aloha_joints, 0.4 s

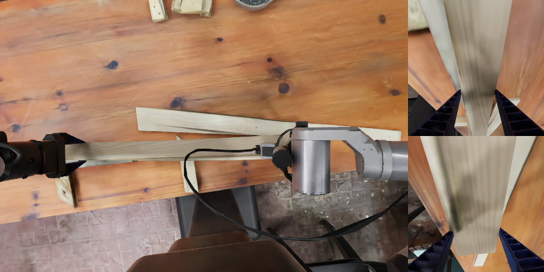R joints -62 -77 81 -138 -61 86 -91, 205 -304 83, -3 -22 -98, 99 -11 0, 73. L joints -9 76 -12 -98 91 78 -4, 284 362 83, -3 -26 -97, 99 -12 0, 57. Camera 292 -43 791, -2 3 -100, -15 -99 -3
[-0.154, 1.320, -0.212, -1.718, 1.587, 1.353, -0.077, 0.56, -1.086, -1.347, 1.422, -2.409, -1.065, 1.497, -1.592, 0.71]

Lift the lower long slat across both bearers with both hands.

[0.115, 1.405, -0.049, -1.687, 1.689, 1.280, 0.076, 0.16, -1.119, -1.157, 1.429, -2.453, -1.055, 1.627, -1.434, 0.31]
